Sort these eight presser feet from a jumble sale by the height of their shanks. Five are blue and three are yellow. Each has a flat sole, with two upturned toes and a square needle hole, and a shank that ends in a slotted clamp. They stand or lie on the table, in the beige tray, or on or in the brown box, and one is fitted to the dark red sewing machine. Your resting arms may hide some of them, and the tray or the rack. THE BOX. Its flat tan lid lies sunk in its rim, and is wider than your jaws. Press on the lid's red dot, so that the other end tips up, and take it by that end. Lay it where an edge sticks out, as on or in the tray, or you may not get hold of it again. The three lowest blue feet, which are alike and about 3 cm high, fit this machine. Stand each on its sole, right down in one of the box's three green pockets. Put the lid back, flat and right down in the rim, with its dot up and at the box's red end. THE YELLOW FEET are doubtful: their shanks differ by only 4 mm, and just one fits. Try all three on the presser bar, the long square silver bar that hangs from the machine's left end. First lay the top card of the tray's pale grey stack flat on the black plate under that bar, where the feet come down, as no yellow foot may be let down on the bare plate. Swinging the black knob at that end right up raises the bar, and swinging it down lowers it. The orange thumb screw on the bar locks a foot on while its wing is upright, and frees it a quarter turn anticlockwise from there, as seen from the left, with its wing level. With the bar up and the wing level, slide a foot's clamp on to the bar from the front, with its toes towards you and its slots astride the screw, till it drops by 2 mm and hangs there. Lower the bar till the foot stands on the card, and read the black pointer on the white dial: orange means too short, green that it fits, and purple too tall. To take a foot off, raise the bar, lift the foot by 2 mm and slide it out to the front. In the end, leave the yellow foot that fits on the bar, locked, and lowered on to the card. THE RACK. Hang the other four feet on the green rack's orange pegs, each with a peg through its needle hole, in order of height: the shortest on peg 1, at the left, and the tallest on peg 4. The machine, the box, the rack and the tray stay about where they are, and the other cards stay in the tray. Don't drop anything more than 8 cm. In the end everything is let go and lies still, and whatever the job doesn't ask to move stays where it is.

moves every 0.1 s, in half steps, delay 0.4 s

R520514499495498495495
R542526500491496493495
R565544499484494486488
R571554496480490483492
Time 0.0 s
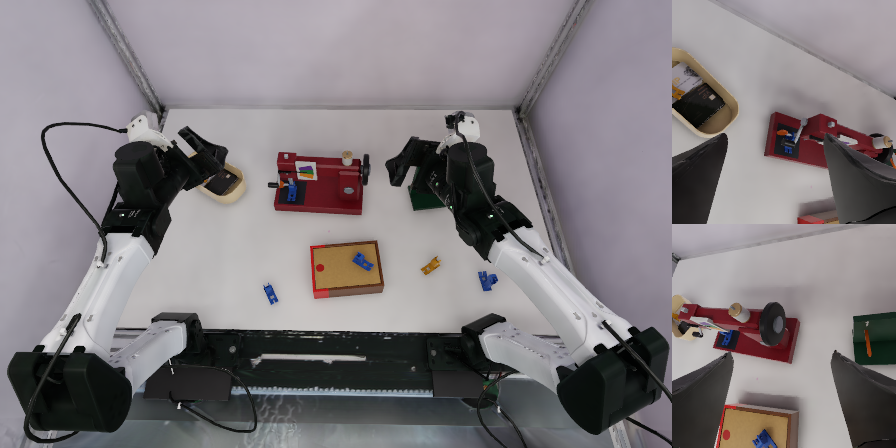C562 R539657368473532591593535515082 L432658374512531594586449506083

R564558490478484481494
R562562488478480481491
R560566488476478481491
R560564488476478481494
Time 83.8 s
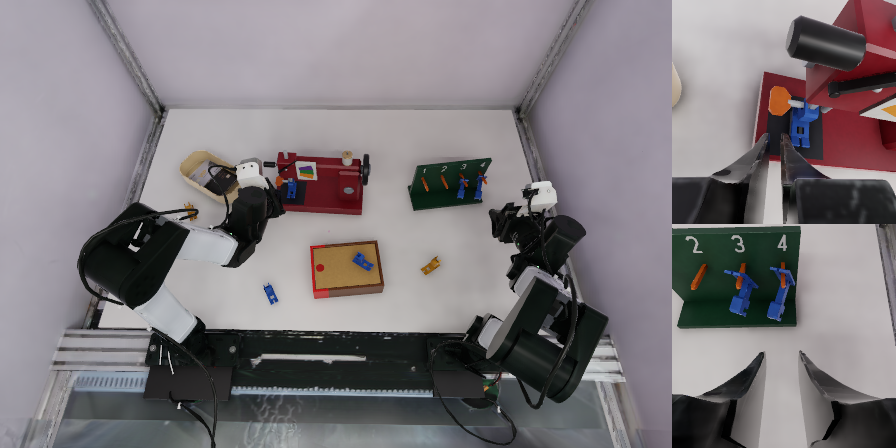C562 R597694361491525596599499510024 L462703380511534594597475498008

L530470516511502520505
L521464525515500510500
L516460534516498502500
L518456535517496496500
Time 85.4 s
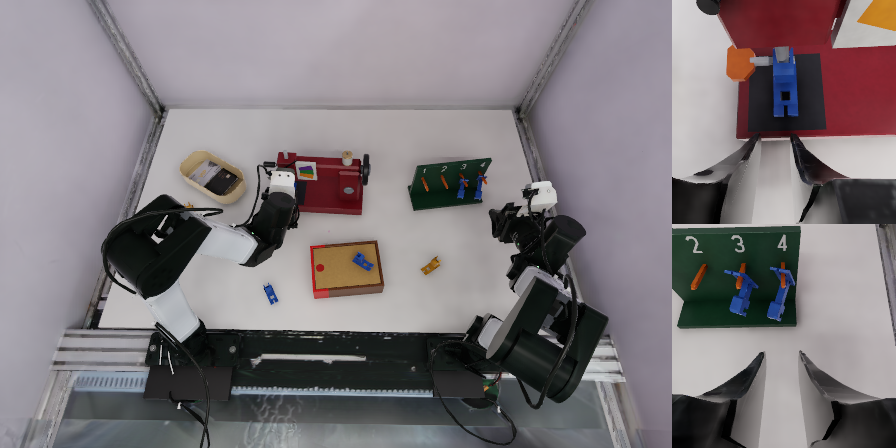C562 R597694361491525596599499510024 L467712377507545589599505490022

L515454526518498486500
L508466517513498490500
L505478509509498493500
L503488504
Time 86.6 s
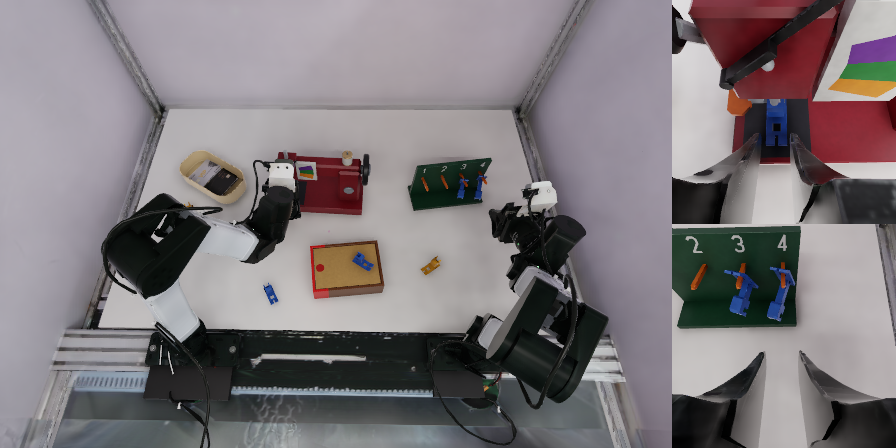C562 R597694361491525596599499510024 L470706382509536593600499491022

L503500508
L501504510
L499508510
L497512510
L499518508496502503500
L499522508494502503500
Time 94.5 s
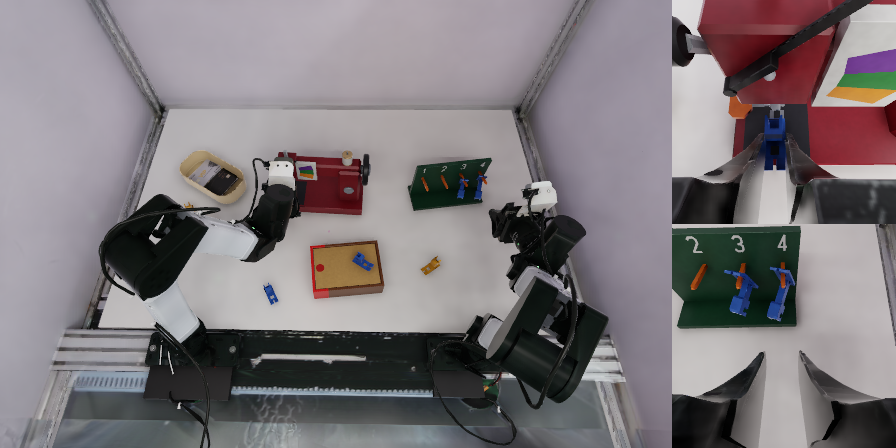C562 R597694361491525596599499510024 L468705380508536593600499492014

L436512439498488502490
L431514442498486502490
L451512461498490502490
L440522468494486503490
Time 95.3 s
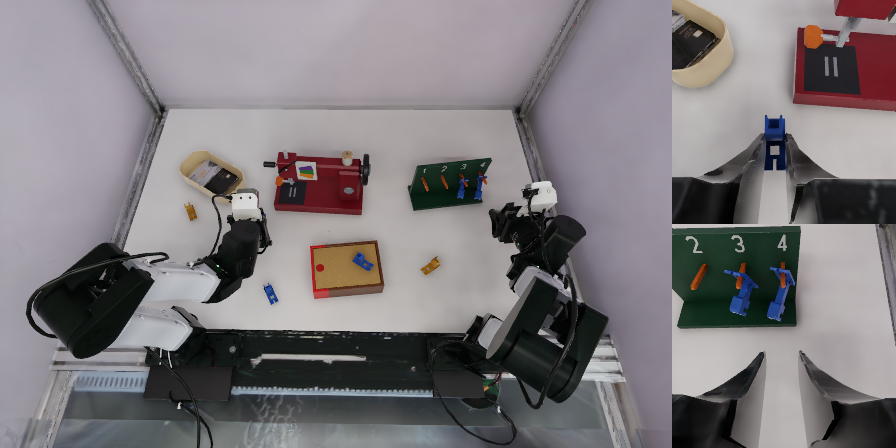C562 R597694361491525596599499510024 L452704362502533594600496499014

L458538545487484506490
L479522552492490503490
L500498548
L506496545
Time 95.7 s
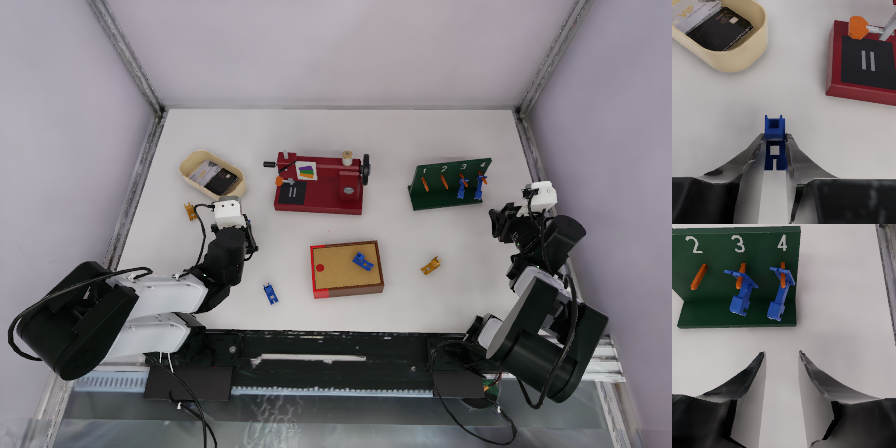C562 R597694361491525596599499510024 L439708360490536593599497511014

L507504539
L503514537500500502490
L503512535
L504508529
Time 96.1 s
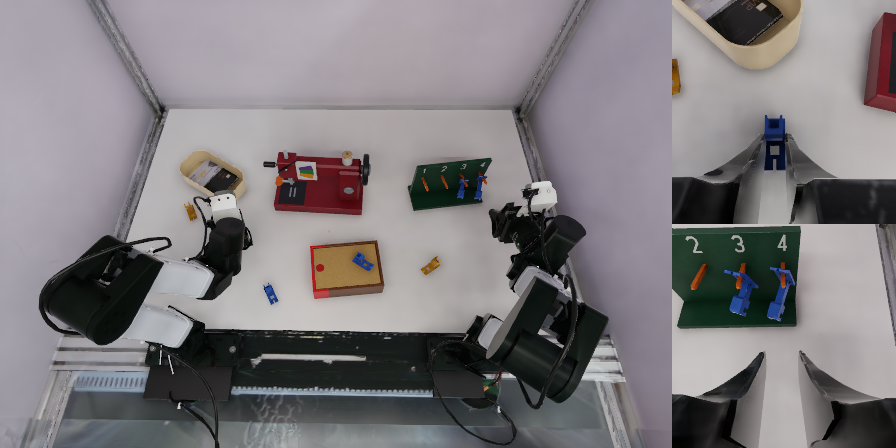C562 R597694361491525596599499510024 L436711364485539591599498517014

L503508525
L501512520
L502516516
L500510516
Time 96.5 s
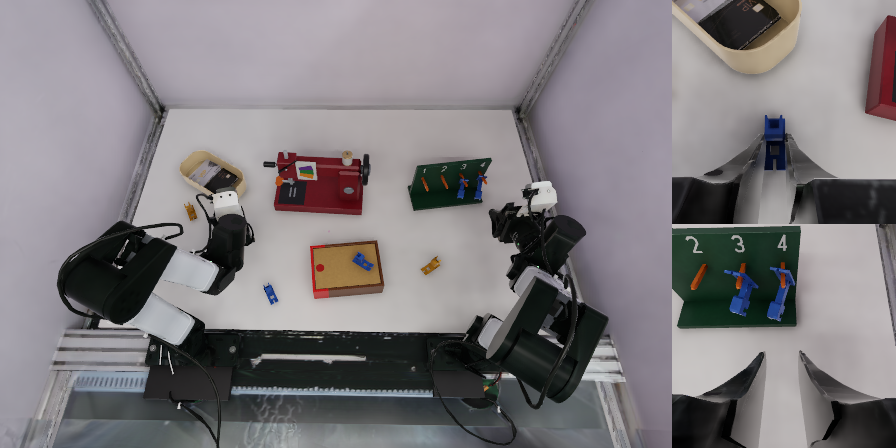C562 R597694361491525596599499510024 L436714367484540590598499518014

L500506514
L500504512
L499506510
L499508510
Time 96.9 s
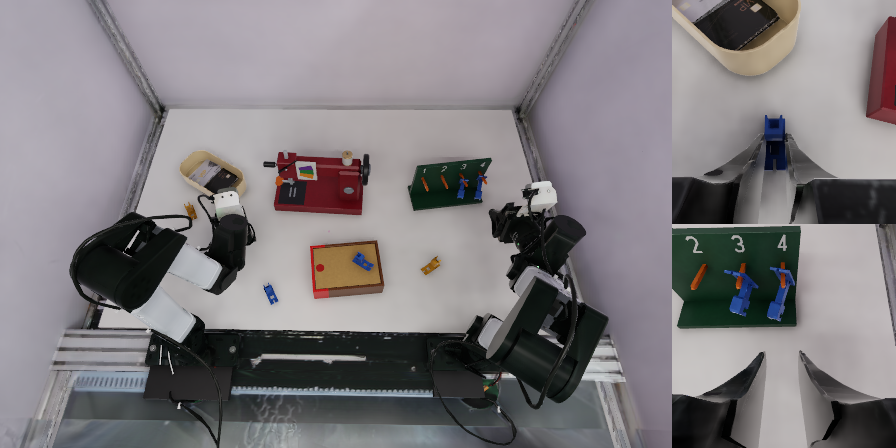C562 R597694361491525596599499510024 L436715368484539591598498518014

L499510510496502503490
L499508508
L503502508
L502502502
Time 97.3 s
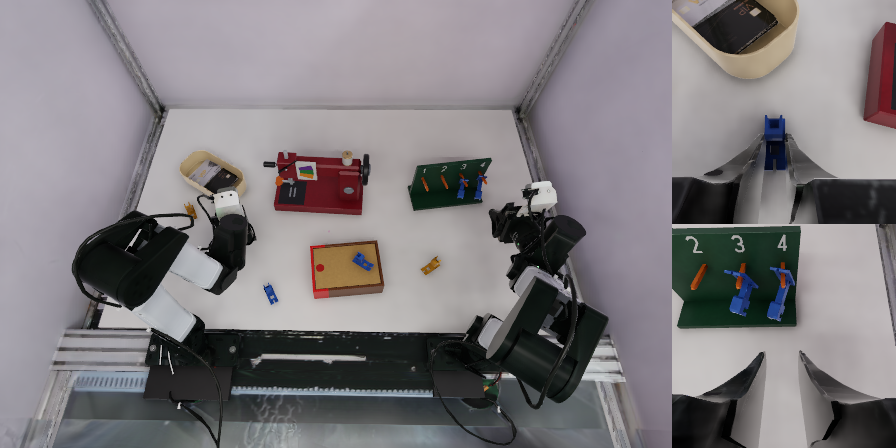C562 R597694361491525596599499510024 L436715368484538591598497518014

hold
L500504498
L498504498
L498504498
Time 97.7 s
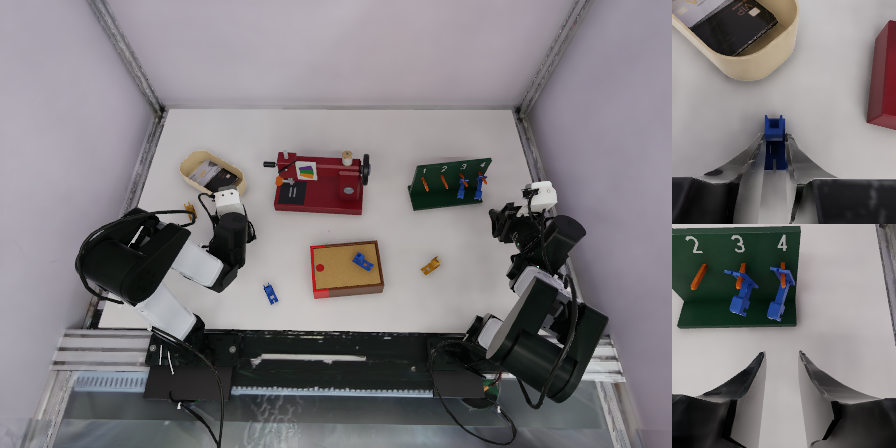C562 R597694361491525596599499510024 L437715370485538591598498517014

L498504498
L498504498
hold
hold
hold
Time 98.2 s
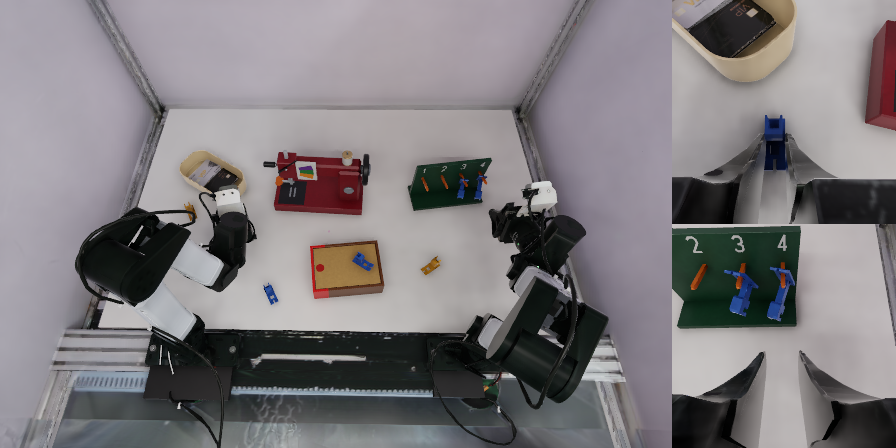C562 R597694361491525596599499510024 L437716369485539591599499517014

L498502500500500500514
L498502500500500500510
L500502500500500500509
hold
L502496500
L502496500
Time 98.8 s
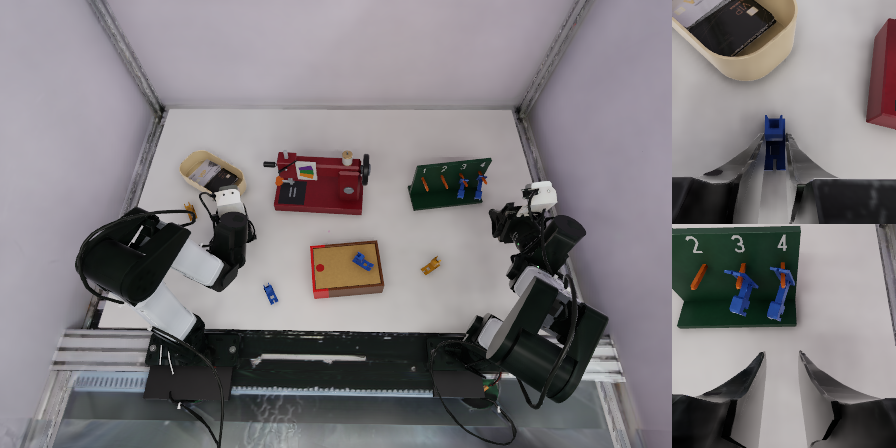C562 R597694361491525596599499510024 L436716369484539591598499517024

L505484493
L510474485
L509462475
L506456469
L503468462
L495482459492498503500
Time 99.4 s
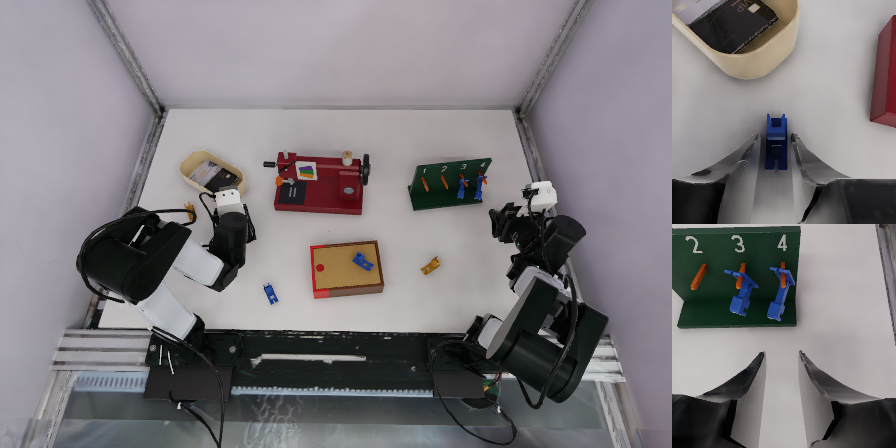C562 R597694361491525596599499510024 L436715369484539591598499517024

L493504463489496505500
L490514470489496505500
L491520479490496503500
L492518483492496503500
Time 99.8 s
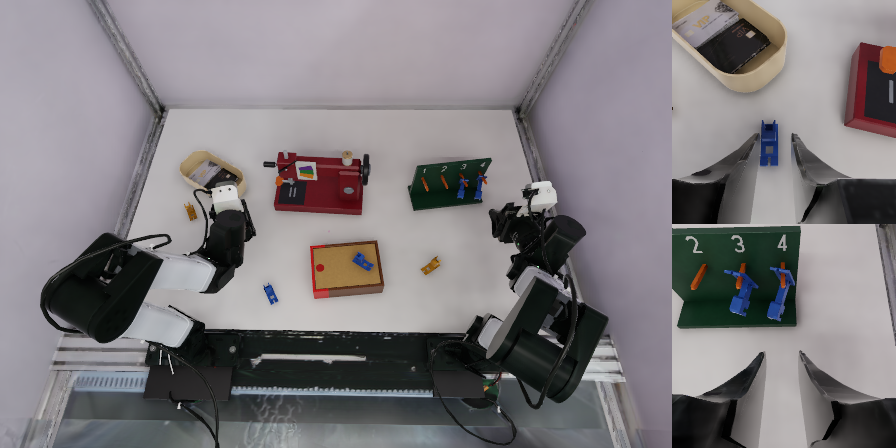C562 R597694361491525596599499510024 L439706367487535593599496515024

L494512485496496501500
L498508488
L497506490
L495506491
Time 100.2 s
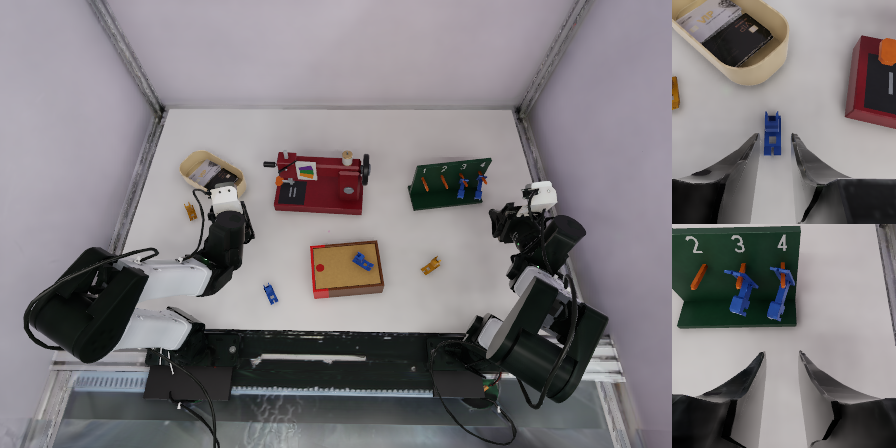C562 R597694361491525596599499510024 L438706365486538591599498516024

L495504493
L497502496
hold
hold
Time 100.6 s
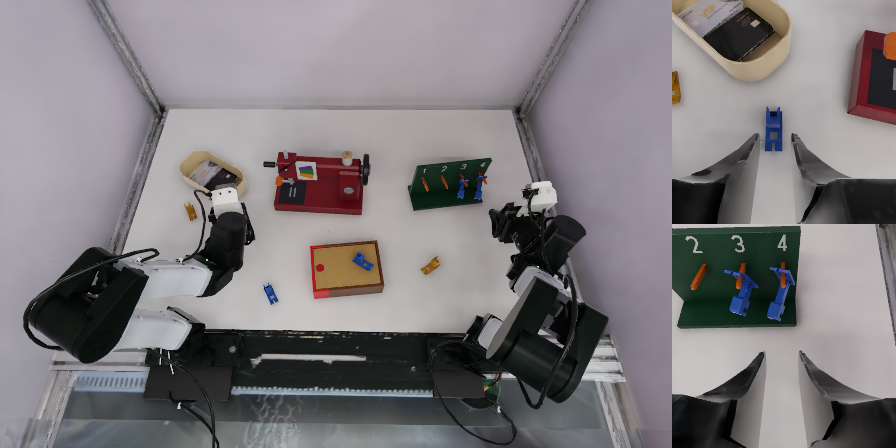C562 R597694361491525596599499510024 L438707364485539591599499517024

hold
hold
L487492518490508503504
L473484535481516504500
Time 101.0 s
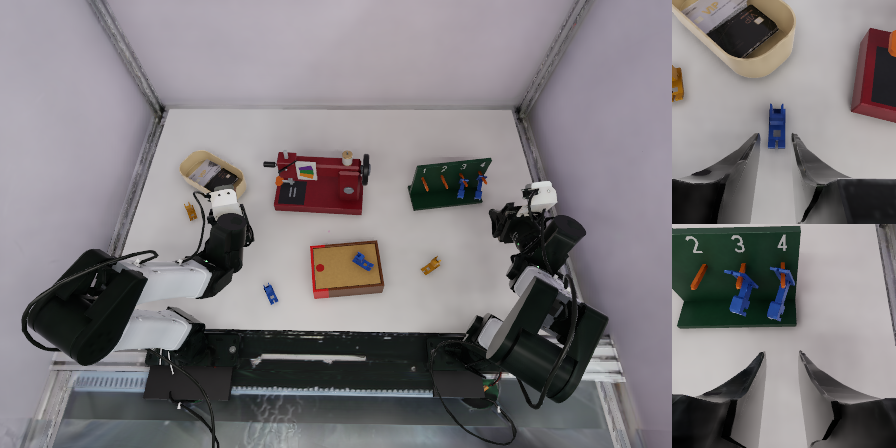C562 R597694361491525596599499510024 L437707364484539591598499518024

L460474557471526506510
L462464576467536506508
L486476557471538506506
L491492549465544507508
L486506546458548509507
L484504540465538507505
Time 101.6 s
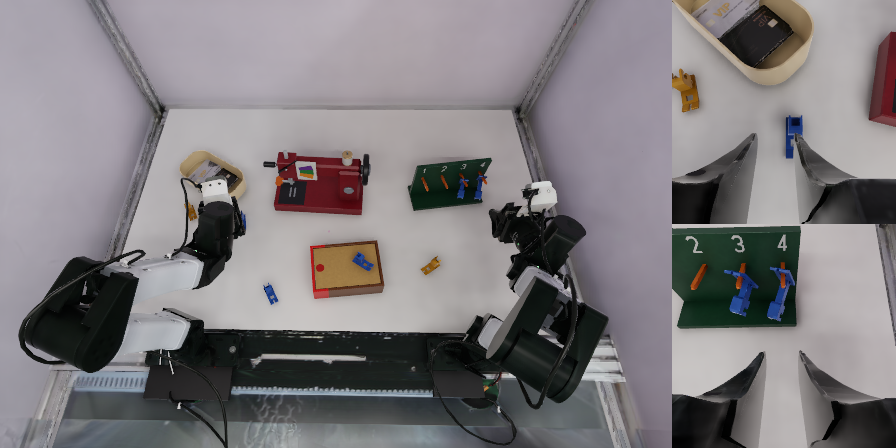C562 R597694361491525596599499510024 L429704370485547587599501516034

L475492551467538506507
L479496550463544505507
L484500542469538502506
L469500548469538504508
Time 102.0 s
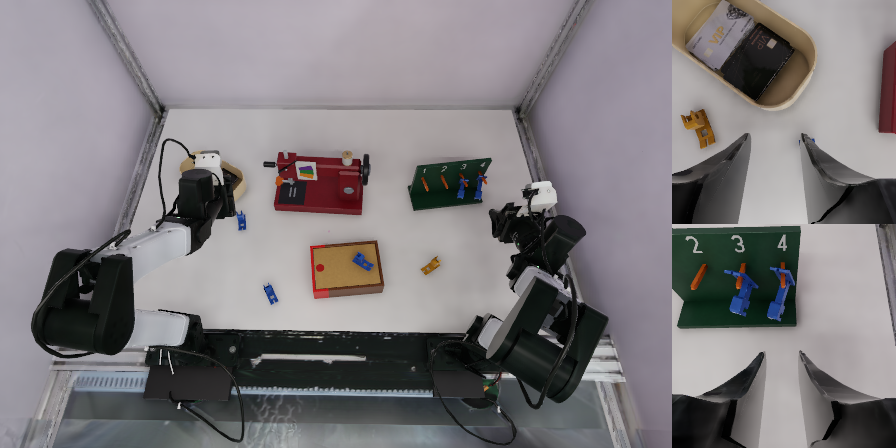C562 R597694361491525596599499510024 L424701379494560580600506503041

L472506543463542503507
L480502540471536502505
L471504547469536502500
L471510536466538501500
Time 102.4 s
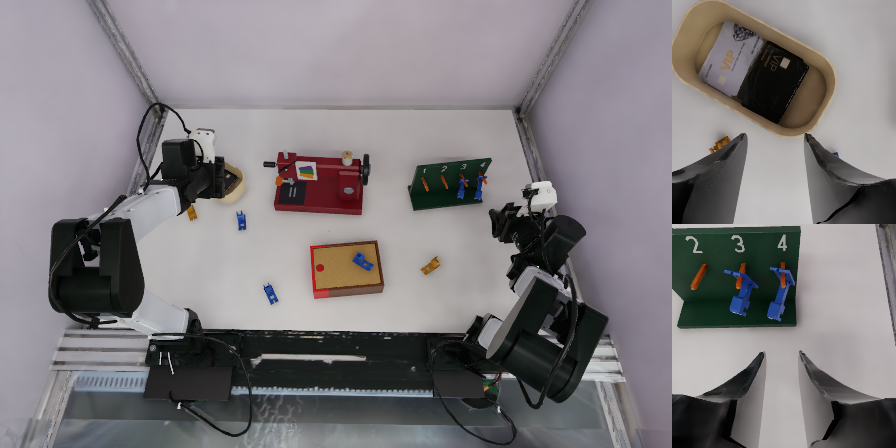C562 R597694361491525596599499510024 L420700386502571571599507489049

L475508535470534500500
L471510532472532500500
L478514517472530498500
L478510525474530497500
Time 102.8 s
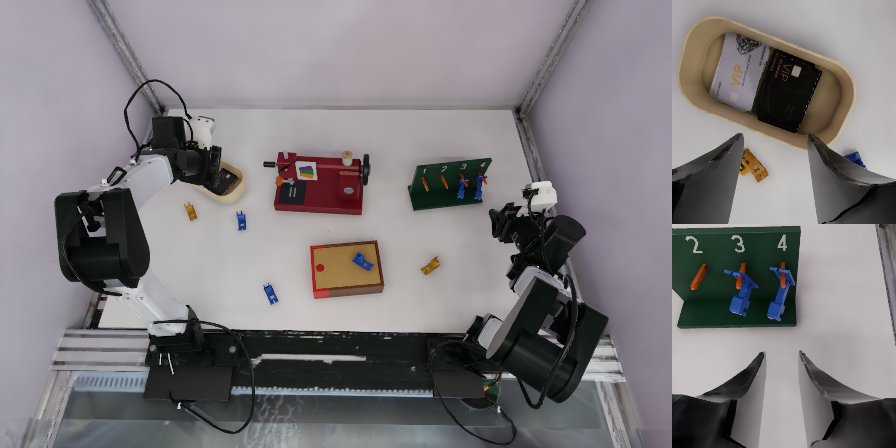C562 R597694361491525596599499510024 L415700395509581558596508474053

L479512523476526497500
L482512512478522495500
L487510506480520495500
L491508505485518494500
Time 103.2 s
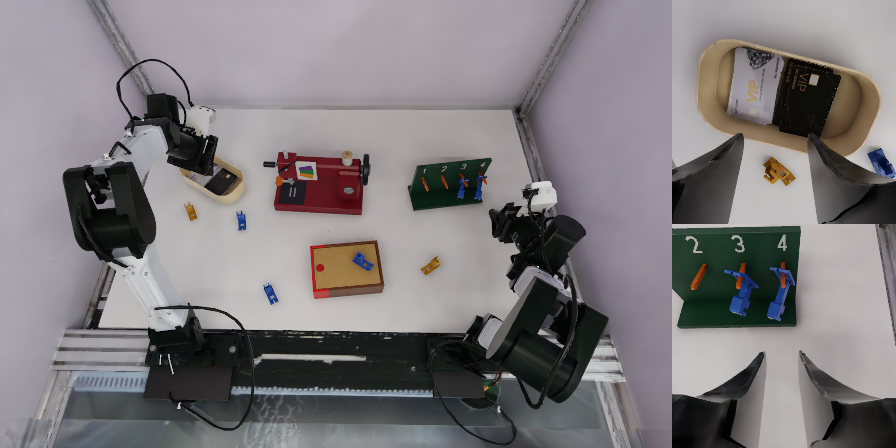C562 R597694361491525596599499510024 L410701402512587547593507463053

L491506507487516494500
L489508507489514492500
L489508509489512492500
L489508507491512493500
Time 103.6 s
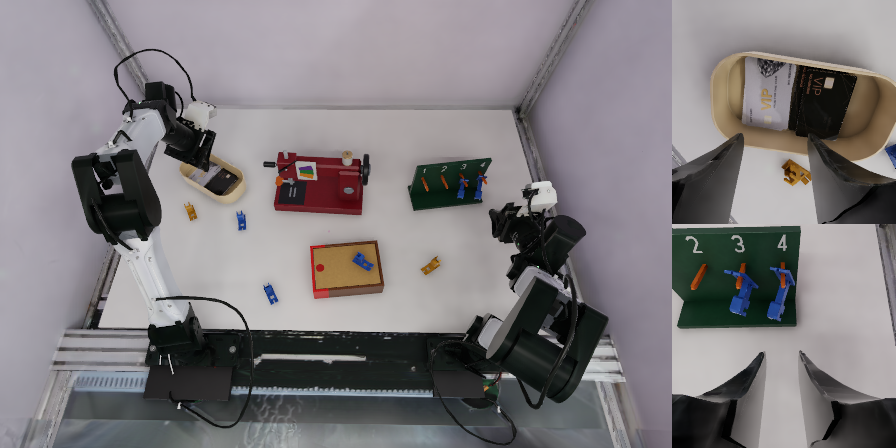C562 R597694361491525596599499510024 L407703405514591538590505456053

L494506503493510493500
L498504500495508491500
L500502500497506492500
L500500502499506492500
